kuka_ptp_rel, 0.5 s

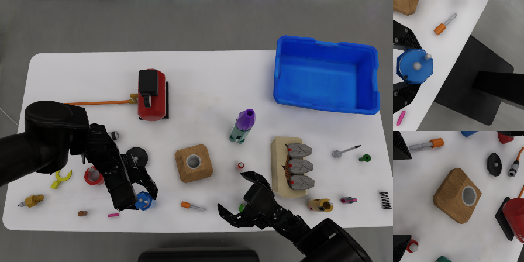R joints 10 -36 22 -125 -11 46 21, 354 -86 41, 45 55 -71, 77 -63 0, 104. L joints 80 144 42 -85 22 -33 -54, 320 147 96, -44 -25 -86, -50 87 1, 46. Camera 302 -1 849, 27 1 -96, 0 -100 -1

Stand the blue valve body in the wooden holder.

L: PTP_REL {A1 -2.34, A2 -1.22, A3 -0.17, A4 -2.55, A5 1.50, A6 1.40, A7 -1.13}
L: GRIP(35.1)
